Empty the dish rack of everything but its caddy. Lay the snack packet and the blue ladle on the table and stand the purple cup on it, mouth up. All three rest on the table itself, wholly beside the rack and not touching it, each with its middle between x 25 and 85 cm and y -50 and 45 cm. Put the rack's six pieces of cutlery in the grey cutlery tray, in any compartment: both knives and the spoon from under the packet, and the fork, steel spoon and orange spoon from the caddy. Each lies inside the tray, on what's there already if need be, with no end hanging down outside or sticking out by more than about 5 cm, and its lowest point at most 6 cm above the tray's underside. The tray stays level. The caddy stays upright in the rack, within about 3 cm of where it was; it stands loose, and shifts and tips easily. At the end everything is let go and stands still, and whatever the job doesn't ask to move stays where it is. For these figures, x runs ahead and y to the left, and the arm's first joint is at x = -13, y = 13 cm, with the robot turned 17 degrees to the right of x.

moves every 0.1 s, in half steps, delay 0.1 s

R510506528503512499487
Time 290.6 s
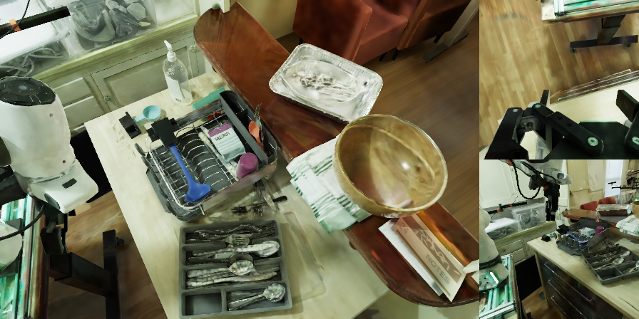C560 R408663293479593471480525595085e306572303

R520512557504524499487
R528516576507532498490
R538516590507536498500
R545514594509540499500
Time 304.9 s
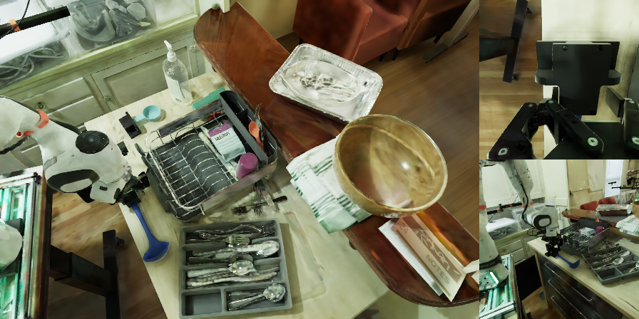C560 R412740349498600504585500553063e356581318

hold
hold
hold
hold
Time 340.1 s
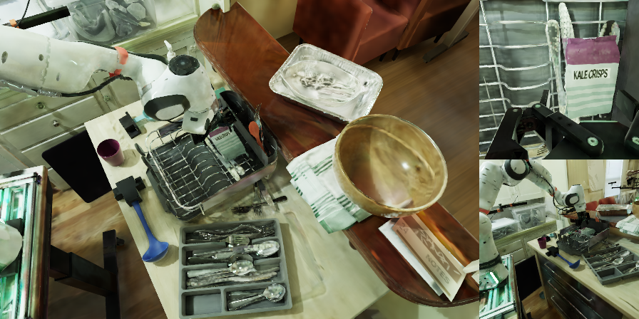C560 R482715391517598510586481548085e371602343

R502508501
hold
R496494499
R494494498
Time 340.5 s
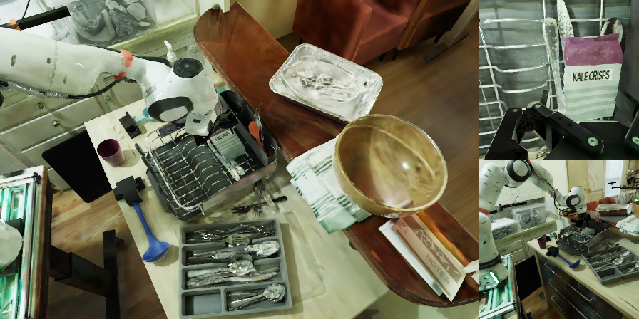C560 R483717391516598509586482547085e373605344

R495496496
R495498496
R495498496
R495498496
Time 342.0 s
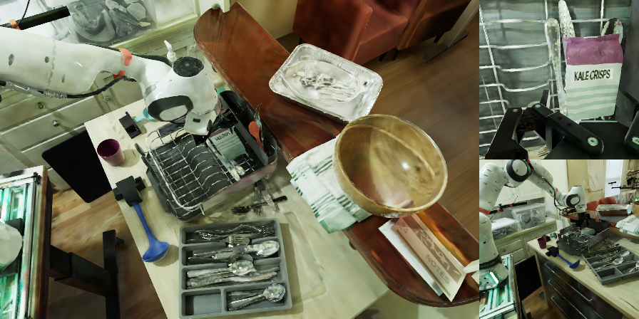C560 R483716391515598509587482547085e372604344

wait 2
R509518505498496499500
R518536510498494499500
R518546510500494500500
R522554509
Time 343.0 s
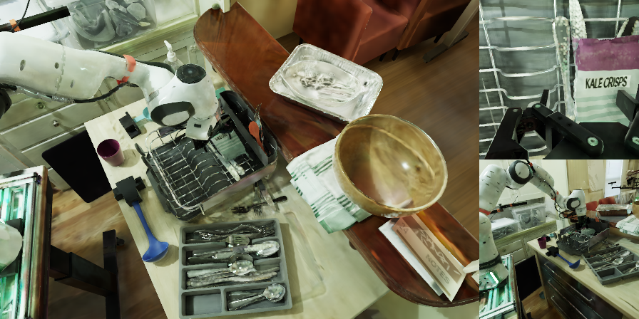C560 R481724390513599507586486548085e374607344

R526516510501496498500
R517512506499496504500
R508510501496496507500
R501510496494496513500
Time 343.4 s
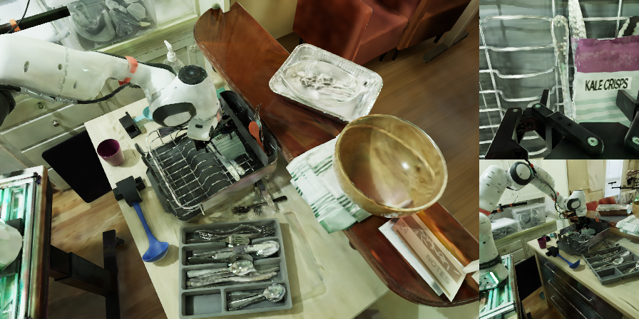C560 R482725391512599507586486549085e375608345

R498510493491496514500
R496510492491496514500
R497512491491498514500
R499512491492498512500
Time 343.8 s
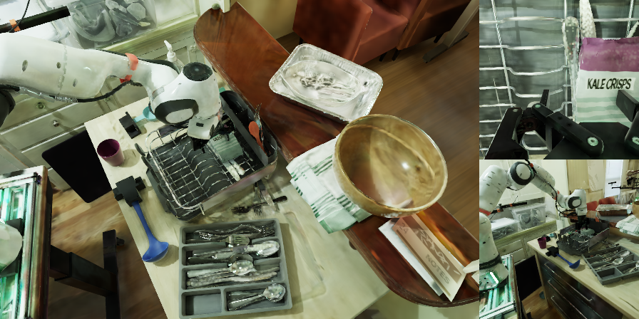C560 R479724389505600504587494550085e375608345

R502514494493498510500
R509516499494500506500
R514516502
R518512504502500494500
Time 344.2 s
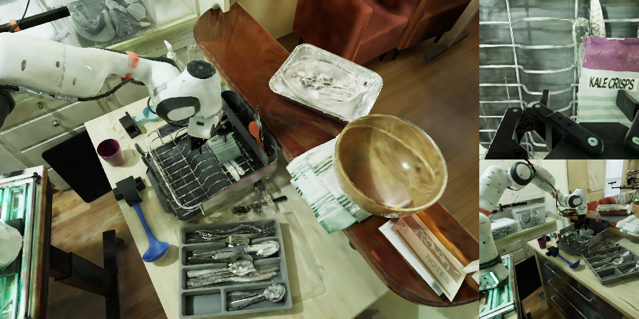C560 R476723388500600501586499550085e375608344

R518506504506500487500
R520500504509500480500
R514496502512500475500
R505494504511500480500
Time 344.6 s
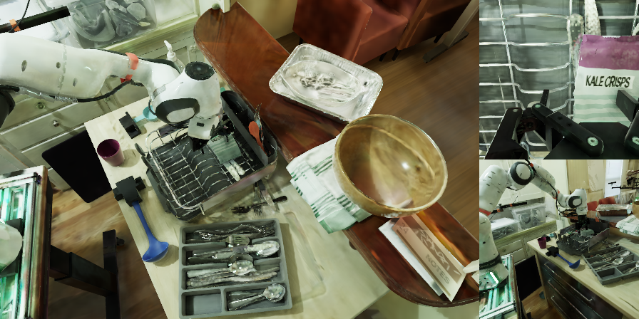C560 R479723388505600503586494550085e375608344

R497494503508498488500
R496494505506498494500
R500496506506498496500
R502498507504498495500
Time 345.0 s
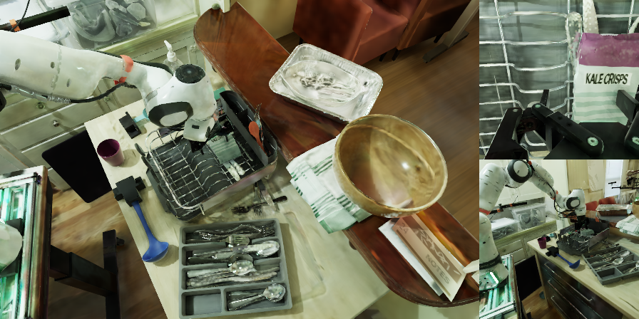C560 R478723387510599505586489549085e373605343

R504502508504498495500
R504502508
R503502505
hold
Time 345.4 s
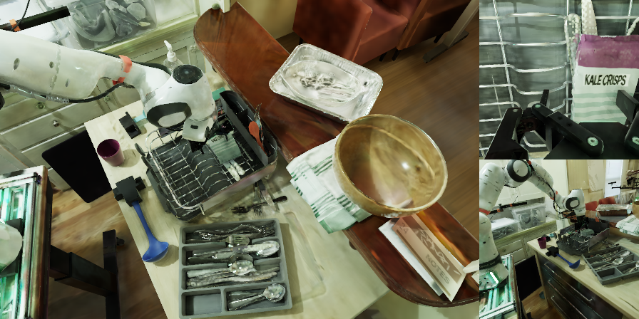C560 R478723388512599506586487550085e373605343

hold
hold
hold
hold
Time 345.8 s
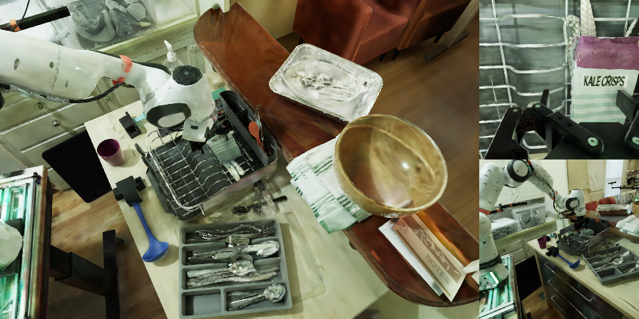C560 R479723388512599507585486550085e373605343

hold
hold
hold
R518500497503504497500
R535502496504506493500
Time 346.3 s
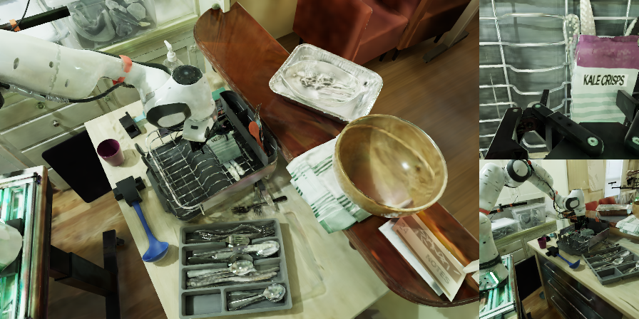C560 R479723388512599507585486550085e373605344

R535502496504506493500
R540510500505504491500
R542516505506504489500
R536518505505504491500
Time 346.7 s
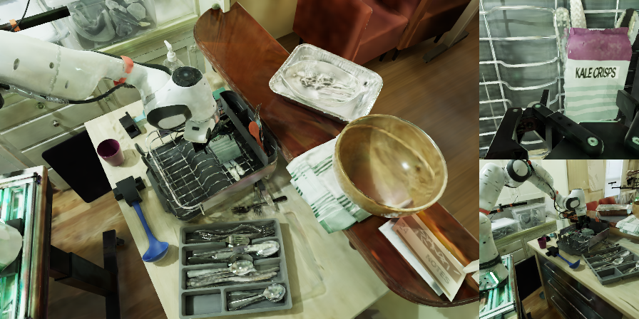C560 R482721388516598509586482548085e373605343

R533524508505502491500
R530526510504502493500
R528522511504500493500
R522524509503500499500
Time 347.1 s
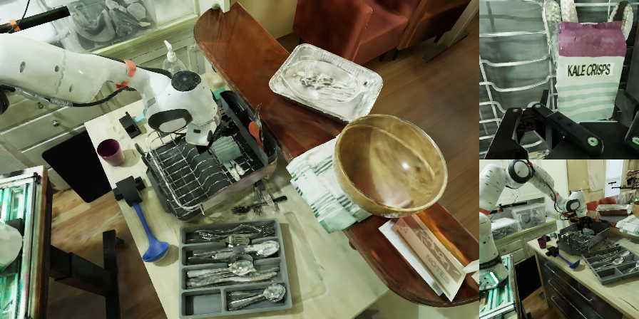C560 R485723388521597510586477546085e374606344

R520526511501500503500
R519522512
R519524512500500506500
R519526512499500508500
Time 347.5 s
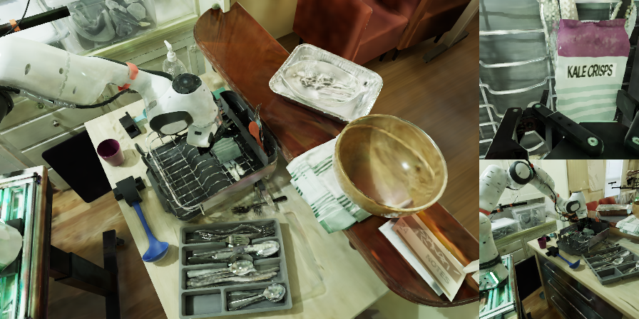C560 R486725388521597510585477546085e375608345

R515524511499500510500
R514520509499500508500
R512516508500500506500
R510516507500500506500
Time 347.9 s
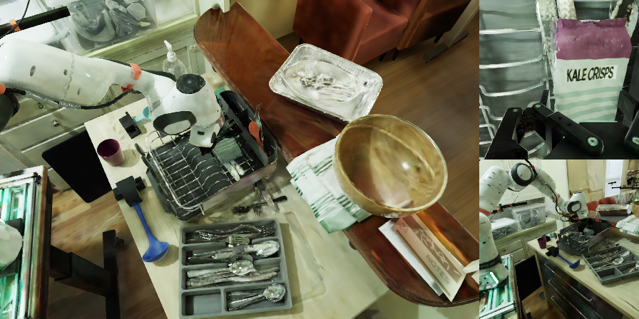C560 R487727389520598509586478547085e376610345

R508512507500500506500
R508512507500500506500
R510508507
R511504506501500503460
